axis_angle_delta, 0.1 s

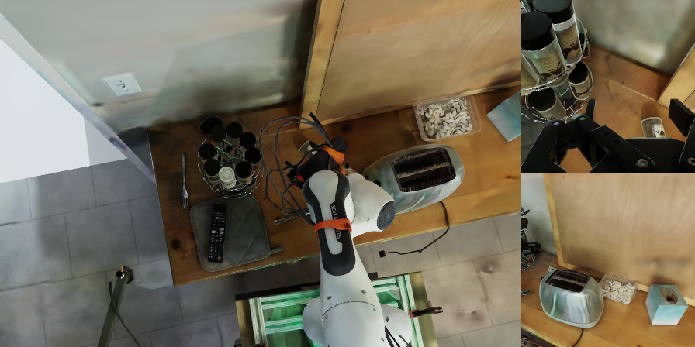R 449 64 188, 65 41 -65, 54 -84 1, 82. Camera 121 218 1448, 22 -3 -97, -13 -99 0

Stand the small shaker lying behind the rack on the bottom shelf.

position: 1.2 -1.3 -3.8; rotation: 0.06 0.40 -0.92 3.5; gripper: 8.2
